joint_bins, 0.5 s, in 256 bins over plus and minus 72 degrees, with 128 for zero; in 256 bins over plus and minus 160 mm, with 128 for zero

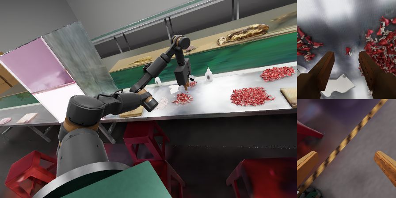R joints 116 -88 73 76 -8 -51 -157, 488 -420 -325, 48 0 -88, -4 -100 -2, 72. L joints -157 -55 109 -78 -42 113 48, 615 639 44, 0 0 -100, -84 -54 0, 29. Base. Head 63 49. Camera 207 42 545, 21 80 -57, 82 -46 -34

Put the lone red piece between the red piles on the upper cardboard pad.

128 128 128 128 128 128 128 255 129 128 128 128 128 128 128 102 128 128 128 128 128
